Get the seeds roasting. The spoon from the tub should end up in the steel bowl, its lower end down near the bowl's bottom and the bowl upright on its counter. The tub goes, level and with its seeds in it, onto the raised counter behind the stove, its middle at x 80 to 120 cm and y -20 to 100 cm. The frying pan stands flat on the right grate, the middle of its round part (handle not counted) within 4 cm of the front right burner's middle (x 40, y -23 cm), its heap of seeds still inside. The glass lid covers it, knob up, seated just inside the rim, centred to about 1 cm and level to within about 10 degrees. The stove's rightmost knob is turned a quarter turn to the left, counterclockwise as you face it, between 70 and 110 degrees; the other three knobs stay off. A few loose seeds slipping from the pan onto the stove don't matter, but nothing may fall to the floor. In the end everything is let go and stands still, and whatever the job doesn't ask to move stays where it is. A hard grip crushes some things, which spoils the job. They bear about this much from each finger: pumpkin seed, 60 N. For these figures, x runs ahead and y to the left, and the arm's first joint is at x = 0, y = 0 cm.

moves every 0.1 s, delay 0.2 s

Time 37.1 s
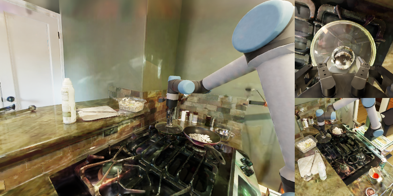C511 R543575441500600500539500592060

R499500499499500500460
R499499500500500500460
R499488500500500500460
R499477500500500500460
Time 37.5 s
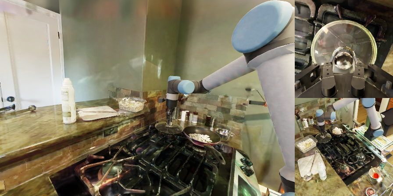C511 R543575440500600500539500592040

R500465500500500500460
R500461500
R507461495
R513464490
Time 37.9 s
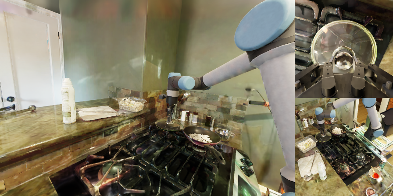C511 R543568440500600499539501592040

R512477491
R506488497
R501496501
R501496501
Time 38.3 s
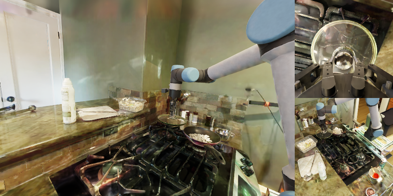C511 R546559437500600499539501592040

R501496501
R501497501
R501498501
hold
hold
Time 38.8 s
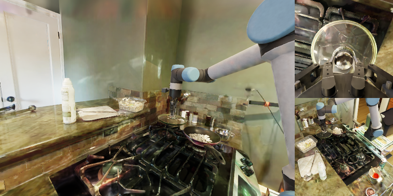C511 R546558437500600499539501592040

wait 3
R510499495
R535498482
R565499462
R585504444
R584510434
R570514436
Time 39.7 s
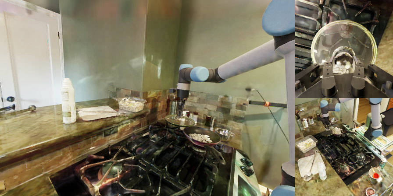C511 R565558427500600499539501592040

R545512453
R520507477
R505503494
R500502500
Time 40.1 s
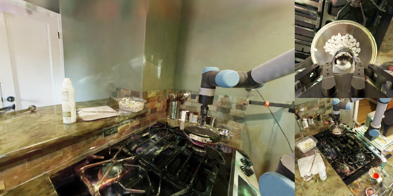C511 R584561410500600500539500592040

R500502500
R499502500
R499502500
R500502500
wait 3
R500506499
R500510499
R500515500
R500516500
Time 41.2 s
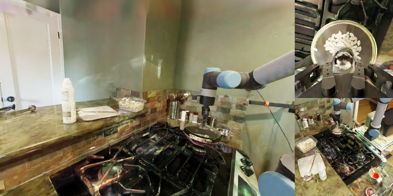C511 R585563410500600500539500592040

R500511500
R500507499
R500505500
R500505500
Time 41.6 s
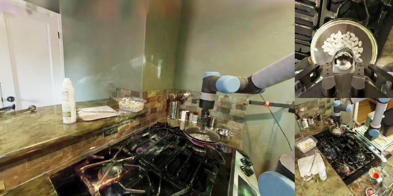C511 R585567410500600500539500592040

R500504500
hold
hold
R500500499500500500516
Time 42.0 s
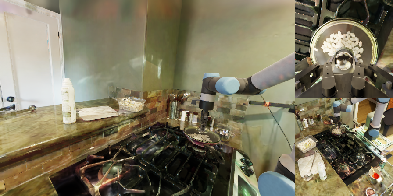C511 R585568410500600500539500592040

R500500499500500500516
R500500499500500500516
R500500500500500500511
R500488500
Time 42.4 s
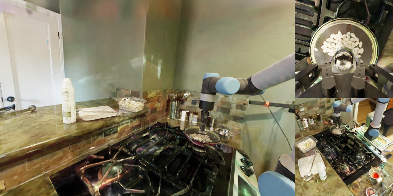C511 R585569410500600500539500592050

R500476500
R511466496
R523465491
R520477492
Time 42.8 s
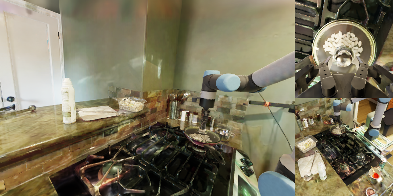C511 R586562409500600499539501592056

R509488497
hold
hold
hold
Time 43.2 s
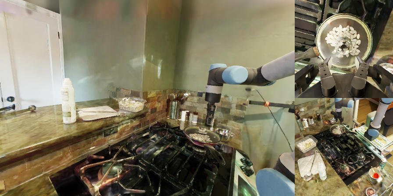C511 R591557407500600500539501592056

hold
R504501501
R512507500499500502500
R525515499499501504500
R537524497498503507500
R546530494498504509500
R553534491498505511500
R557537486500505513500
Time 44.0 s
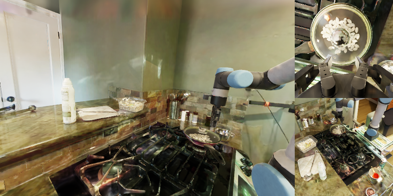C511 R600562407494600498541504591056

R558538482502506514500
R556538478505507514500
R552536476507508514500
R548533475509508513500
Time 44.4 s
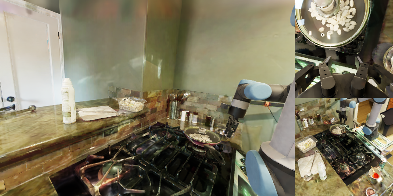C511 R620575403478598499545511588056

R542529475511508512500
R536525476512509510500
R530522478513509508500
R525518481512508506500
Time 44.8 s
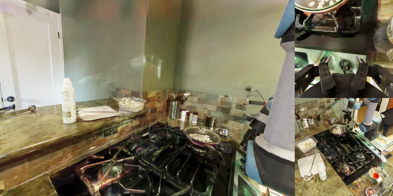C511 R637587394464592512552510585056

R519514485511506504500
R514509489508505502500
R508505494505503501500
R503502497
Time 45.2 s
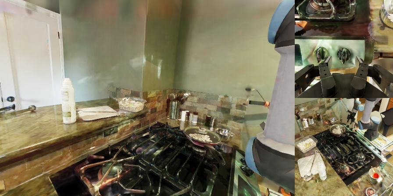C511 R647593387459586530560501580056

hold
hold
hold
hold
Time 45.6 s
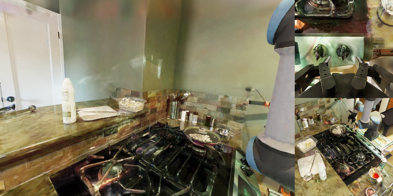C511 R648594387459586531561500579056

R496504503500501500474
R493508505500501500474
R490511507500500500476
R491513506500500500491
R491514506
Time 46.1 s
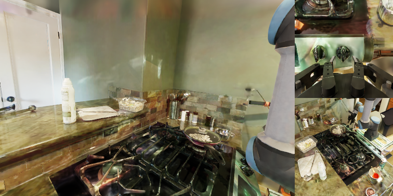C511 R646595388459586532562500579034

R492515505
R494510503
R496505501
R498500500
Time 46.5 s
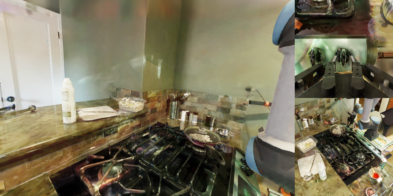C511 R644600390460586532562500579030

R498500500503493499493
R499500500506487496493
R499500501513472490494
R500500501518462485500
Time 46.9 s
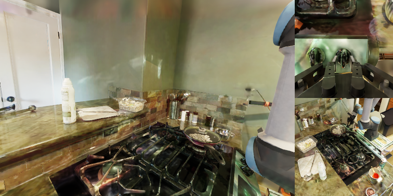C511 R643601390459585532556496583023

R500500500523451481500
R500500500524449480500
R500500500525447480500
R500500500525447480500
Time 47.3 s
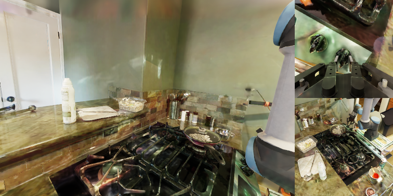C511 R643601390459585532512470595023

R500500500524449480500
R500500501523452481500
R500500501519460484500
R500500500516466487500
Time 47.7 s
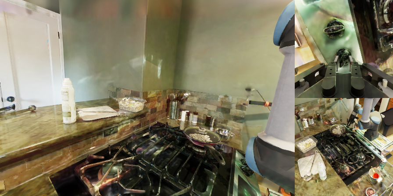C511 R643601389459585532447449567023

R500500500510478492500
R500500500507485494500
R503492498503494498508
R507485495501497499508
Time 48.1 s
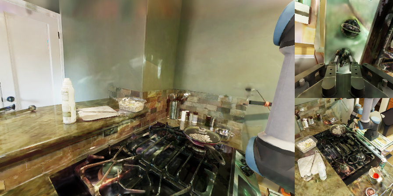C511 R643601389459585532420449531023

R513472490500500500540
R517466488500500499539
R518464487500500499538
R517468488500500499525
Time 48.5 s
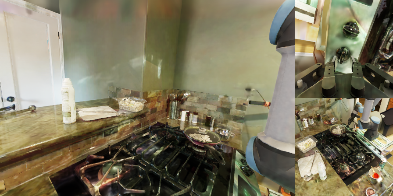C511 R646595387458585532418450527038

R510481493500500500512
R506491497
hold
hold
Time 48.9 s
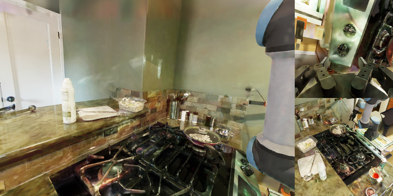C511 R651585384459585532418450527070

hold
hold
hold
hold
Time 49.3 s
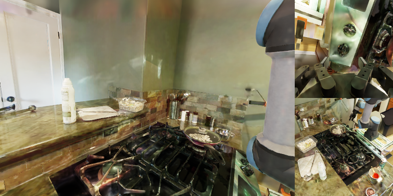C511 R651585384459585532418450527070

hold
hold
hold
hold
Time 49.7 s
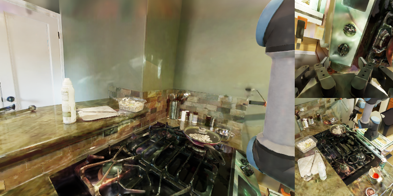C511 R651585384459585532418450527070

hold
hold
hold
hold
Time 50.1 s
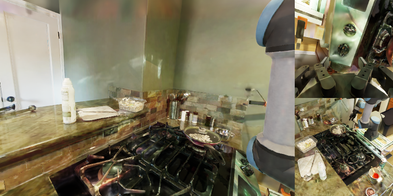C511 R651585384459585532418450527070

done
